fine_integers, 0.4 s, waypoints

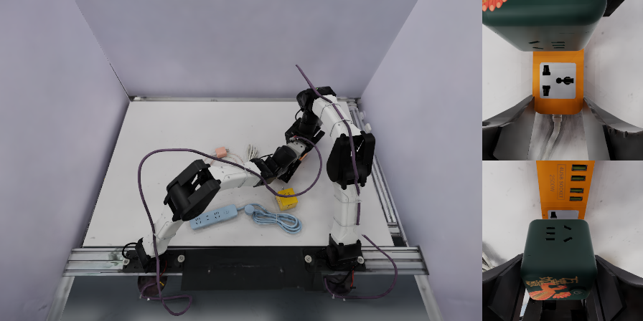R 401 -213 91, -3 0 -100, -65 -76 2, 58. L 341 -167 35, 58 -51 -63, -66 -75 0, 49. Camera -112 12 853, 52 0 -86, -1 -100 0
40123,-21261,9119,29291,-10901,-446,5781,34119,-16663,3458,24347,-9136,11531,4916

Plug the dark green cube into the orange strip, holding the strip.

39950,-21102,8424,29277,-10952,-282,1725,33840,-16286,2663,24659,-9233,11140,822
